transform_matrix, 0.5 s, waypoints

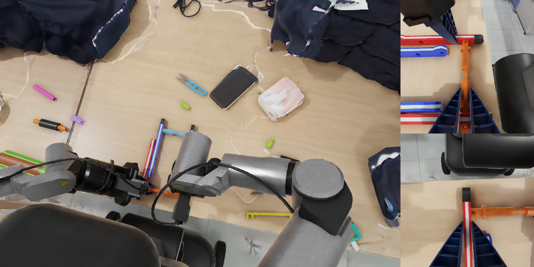R 205 -80 18, -20 -1 -98, -5 100 0, 12. L 176 35 16, 4 -72 -70, -100 -5 0, 13. Camera 189 -120 911, 21 6 -98, 26 -97 0
right matrix: -0.979 -0.048 -0.200 0.205 -0.048 0.999 -0.007 -0.080 0.200 0.002 -0.980 0.018; gripper: 0.012
left matrix: 0.030 -0.999 0.036 0.176 -0.696 -0.047 -0.716 0.035 0.717 -0.004 -0.697 0.016; gripper: 0.013

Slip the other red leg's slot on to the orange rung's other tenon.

right matrix: -0.978 -0.048 -0.201 0.205 -0.048 0.999 -0.003 -0.070 0.201 0.006 -0.980 0.019; gripper: 0.000
left matrix: 0.029 -0.999 0.037 0.177 -0.695 -0.046 -0.717 0.034 0.718 -0.005 -0.696 0.017; gripper: 0.000
